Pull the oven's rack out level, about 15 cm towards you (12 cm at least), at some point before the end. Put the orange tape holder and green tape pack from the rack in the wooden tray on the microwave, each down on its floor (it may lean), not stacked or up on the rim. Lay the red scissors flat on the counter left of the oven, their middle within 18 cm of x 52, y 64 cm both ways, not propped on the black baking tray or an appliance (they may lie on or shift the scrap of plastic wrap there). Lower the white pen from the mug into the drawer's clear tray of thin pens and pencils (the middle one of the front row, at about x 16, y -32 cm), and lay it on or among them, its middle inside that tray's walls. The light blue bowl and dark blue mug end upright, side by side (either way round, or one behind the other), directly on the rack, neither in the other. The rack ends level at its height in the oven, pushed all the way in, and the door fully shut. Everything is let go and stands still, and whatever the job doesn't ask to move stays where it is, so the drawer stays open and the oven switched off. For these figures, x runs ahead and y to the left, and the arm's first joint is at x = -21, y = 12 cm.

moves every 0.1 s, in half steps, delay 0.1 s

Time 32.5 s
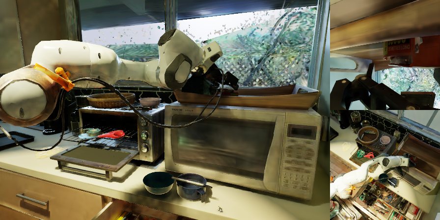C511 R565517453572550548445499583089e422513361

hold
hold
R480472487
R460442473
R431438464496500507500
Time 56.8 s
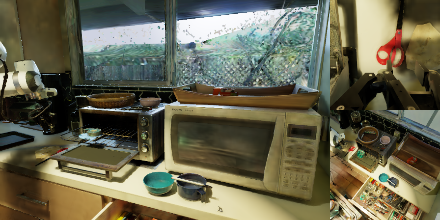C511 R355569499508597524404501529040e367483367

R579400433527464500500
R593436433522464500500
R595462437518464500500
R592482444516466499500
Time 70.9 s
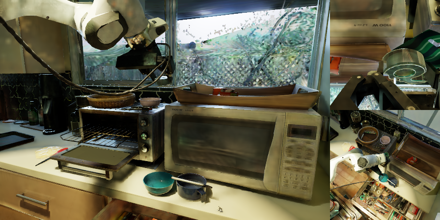C511 R500508441537571560414502551063e379472334

R605478536510534494490
R587482531507526495490
R589482537510526494490
R594482539510528494490
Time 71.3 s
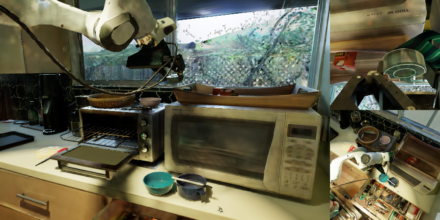C511 R511507445546570555422501563063e386475340

R603480544511530492490
R585482541511524492490
R584490552509518491490
R583494561508516493490
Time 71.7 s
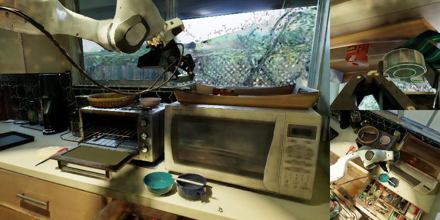C511 R522506449553568551431500572063e393480348

R591496567508514493490
R576498557507512495490
R573512560505508496490
R570520561502504496490
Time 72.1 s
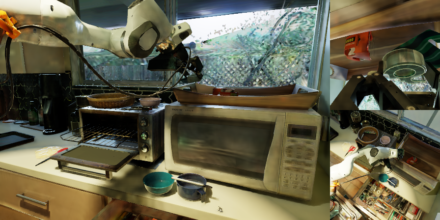C511 R532507457558565549436499577063e401488356

R570524565
R562538554
R552546538500502500490
R543548522
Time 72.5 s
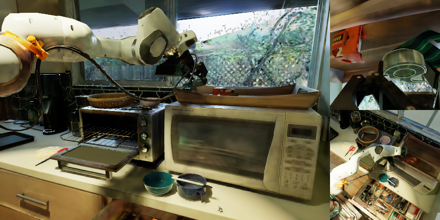C511 R538512466558566548436500577063e409499363

R532528507
R525520499502502501490
R521514495
R517514493501502503490
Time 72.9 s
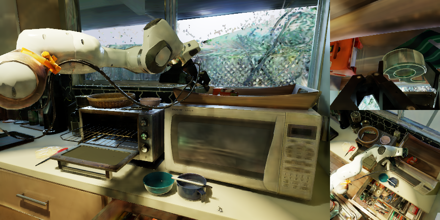C511 R541519469558567547436500577063e413506367

R515514492
R514514494501500503490
R514514494
R515514492501500503490
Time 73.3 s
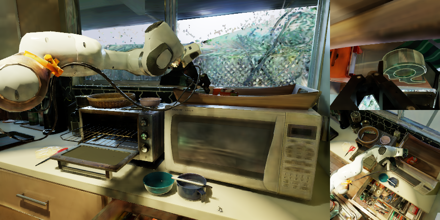C511 R542522469557568546437500577063e414508367

R514514491
R514508491
R513502493
R511498492
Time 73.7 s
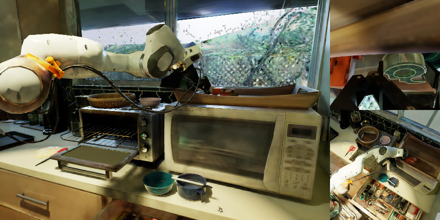C511 R542525469556569546437500577063e415509367

R511496492
R511494492
R511494492
R510496494
R505498498
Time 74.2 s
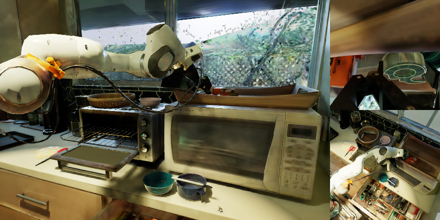C511 R543524468557568546437500578063e415509367

hold
R497502505
R495500504
hold
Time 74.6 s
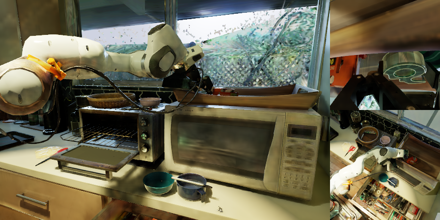C511 R544524468557568546437500578063e416509367

hold
hold
hold
hold
R501500498498500499515
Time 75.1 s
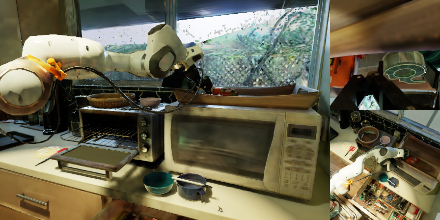C511 R543524468556568547437499578063e416509367

R501500498498500499515
R501500498498500499515
R501500498498500499509
hold
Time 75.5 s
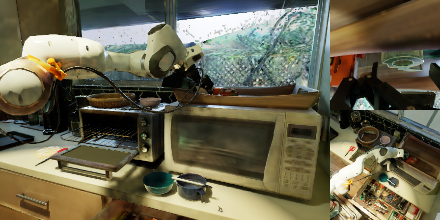C511 R543524468556568547437499577079e416509367

hold
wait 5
R487468491
R474434480
R457408465499502502500
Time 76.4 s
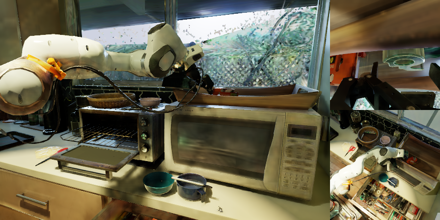C511 R544523468557568547437500578079e415508367

R442392450
R433420430494506508500
R428458413491510513500
R427492402489512517500
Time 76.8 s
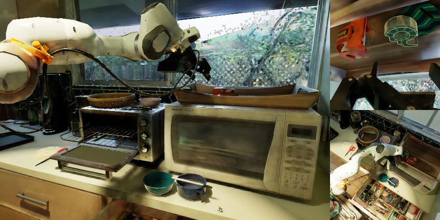C511 R539507463557567547437500578079e411501363

R439512422490512515500
R436522418492514516500
R433526416492514516500
R427528406491516518500
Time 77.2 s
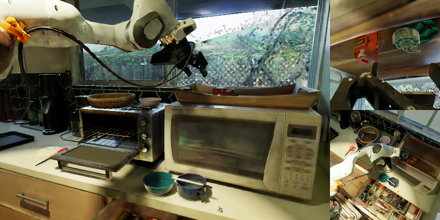C511 R533505452555572541440500580079e404490357

R433522421493514514500
R430526417492518516500
R429534414493522519500
R428542407492524520500
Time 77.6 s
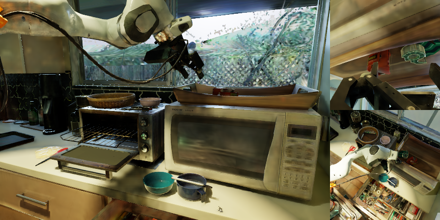C511 R528507441553577535446499584079e397483352

R440536429494518517500
R445546431494524520500
R450558432493530523500
R457554444494528520500
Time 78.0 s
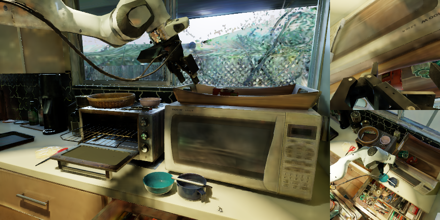C511 R522512431548584527455498589079e393479347

R464564448494534521500
R468572448494538524500
R475584451493544528500
R484590456494546529500
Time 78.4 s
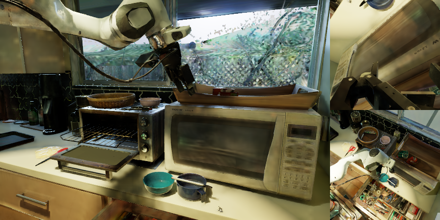C511 R519521423540590517470495595079e393479346

R496594464493548528500
R504596471493550528500
R508596480495550527500
R512596486498550526500
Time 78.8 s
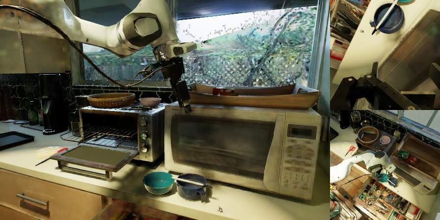C511 R517534415528596505492497600079e396481349

R513572493499538520500
R513572496500536518500
R511576497502538519500
R508570497503536517500
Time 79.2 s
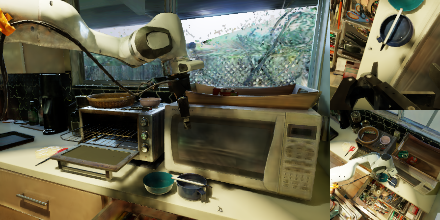C511 R518547413518598499511499599079e402487354

R508580497503536515500
R509586500504536513500
R506590501504536513500
R506568501503528511500
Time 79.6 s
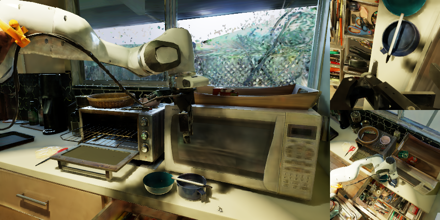C511 R519559412509600498526499597079e406491356

R505560503504526509500
R506552505504524506500
R504546506504524506500
R504542506504520505500
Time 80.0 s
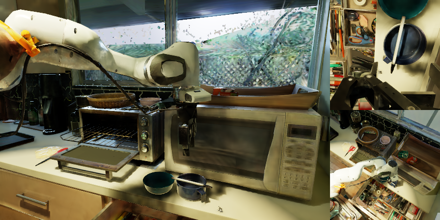C511 R519568411504600498535500593079e409495358

R506538505504518505500
R506532505504516502500
R506528505504516502500
R507526508504516502500
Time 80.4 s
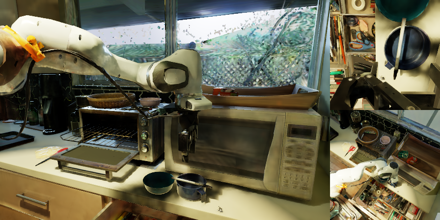C511 R519573411501600498540501591079e411496359

R507526508504514500500
R508526506504514500500
R508520506504512500500
R508516506503512499500
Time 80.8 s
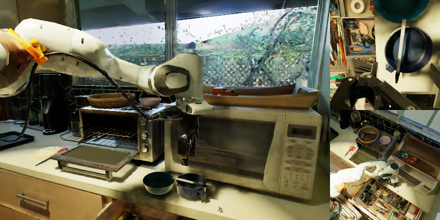C511 R519576411499600499543502590079e411497359

R507510508504510497500
R507508508504508497500
R507506508504508497500
R507506508504508497500
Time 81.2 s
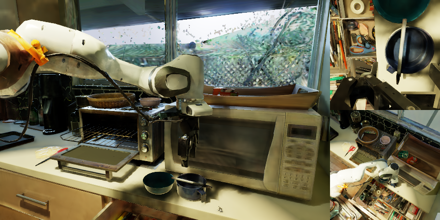C511 R519577411499600499545502589079e412498359

R507506508504506497500
R505506507
R503506504
R499504502
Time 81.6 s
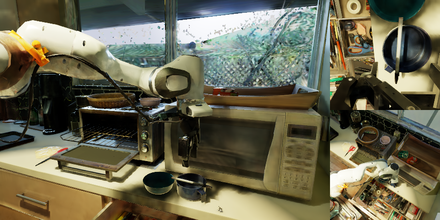C511 R520577411500600500547500588079e412498359

hold
hold
hold
hold
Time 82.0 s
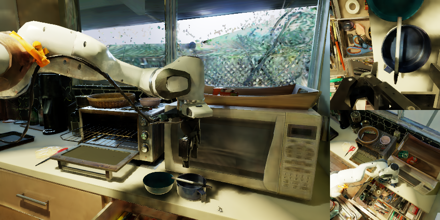C511 R520578412500600500547500588079e412498359

hold
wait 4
R499514497500500500460
R499528497500500500460
R499540497500500500460
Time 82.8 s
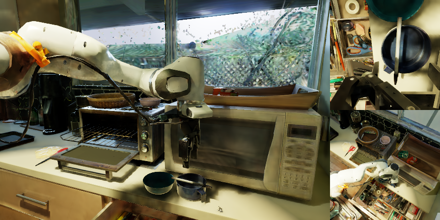C511 R520579412500600500547500588071e412498359

R501546498500500500460
R501550498500500500467
R504552500500500500478
R504538500500500500487
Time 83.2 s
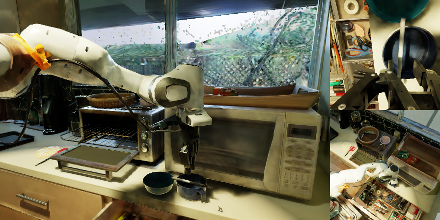C511 R520585411500600500548500588030e412499359

R506536501
R505532503
R505530503
R505524503
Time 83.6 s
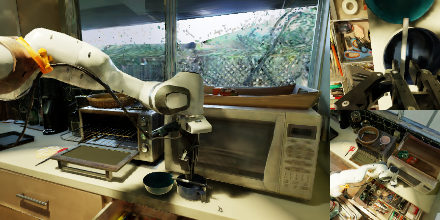C511 R520590411500600500548500588022e413500360

R505522503
R505522503
R505524503
R505526503
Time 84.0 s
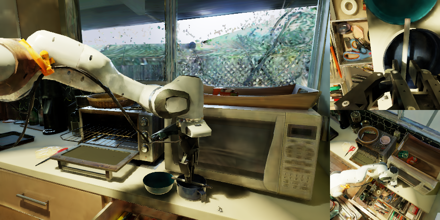C511 R520592411500600500549500587022e413500360

R505526503
R505520503
R506512501
R506508501
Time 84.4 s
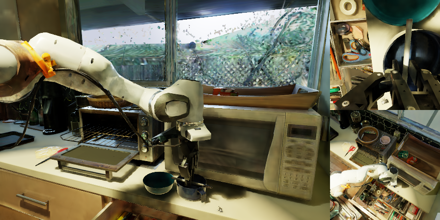C511 R520595411500600500549500587022e413501361

R506506501
R505506503
R505506503
R506504501
R506504501
R506502501
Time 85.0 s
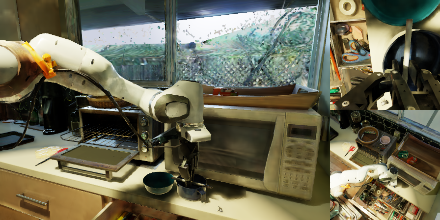C511 R520596411500600500549500587022e414501361

R506500501
R506498501
R505496503
R504498502
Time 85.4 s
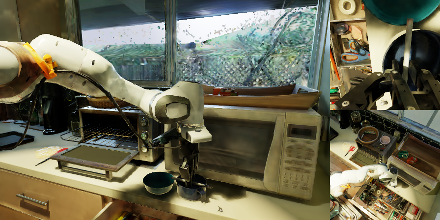C511 R520596411500600501548499588022e414501361

hold
hold
hold
hold
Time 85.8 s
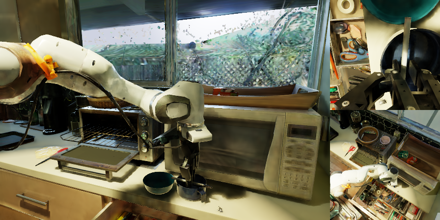C511 R521596412501600501548499588022e414502361

hold
R499498497
R497498496499500502478
R496498498499500502478
R496500498499500502481
R496500498499500502491
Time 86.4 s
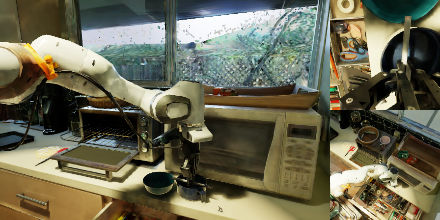C511 R521596411501600501548499588008e414502361

R496500498499500502493
R498500499499500502493
R498500499499500502493
hold
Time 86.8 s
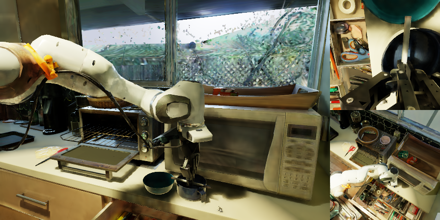C511 R521596411500600500548500588008e414502361

hold
hold
hold
R499478497
R496456494
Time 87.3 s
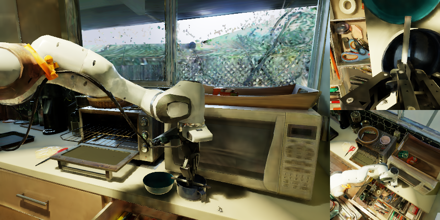C511 R521596411500600500548500588008e414502361

R496436491
R491422486
R488436487
R488456489
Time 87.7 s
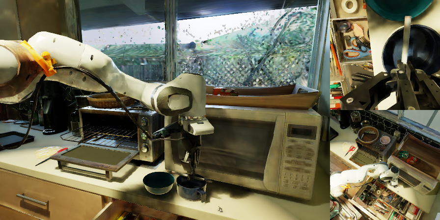C511 R521589411499600500548500588008e414501360

R488478492
R490490493
R491496491
R493498492
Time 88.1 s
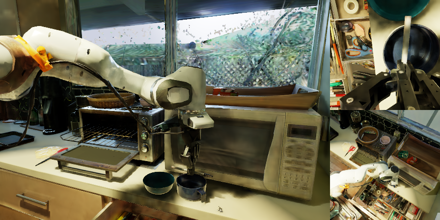C511 R521585410499600501548500588008e413499360

R493498492
R494496495
R495498497
R496498503
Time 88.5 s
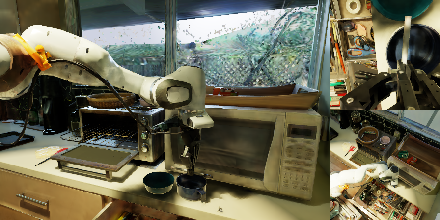C511 R520585409499600500548500588008e413499359

R498500504
R500502504
R503502504
R504502502
